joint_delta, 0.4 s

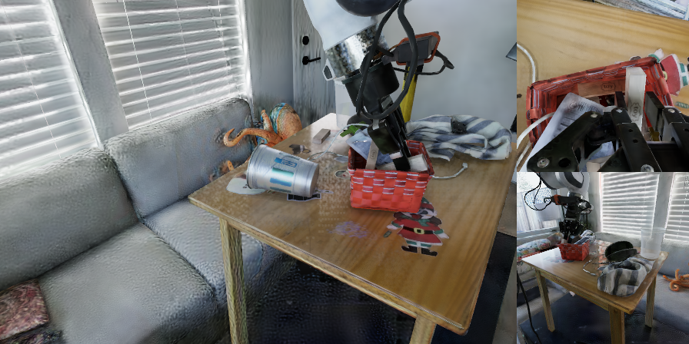R joints 6 -3 12 -121 0 91 -4, 380 121 91, -44 -15 -88, -38 93 3, 26. Camera 143 596 346, 71 -52 -48, -62 -78 -7

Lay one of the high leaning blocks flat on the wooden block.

R502505500508498492503475
